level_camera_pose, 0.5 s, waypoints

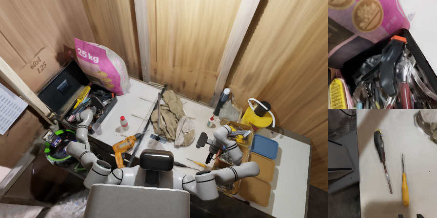R 299 1239 365, -6 99 -16, 44 17 88, 27. L -474 1280 770, -6 75 66, 63 54 -56, 26. Camera 1373, 2 86 51, 100 -2 0
R575810341494599484544517588027 L381820443494575566563554444026

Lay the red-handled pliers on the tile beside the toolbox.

L382821444494575566563554444025
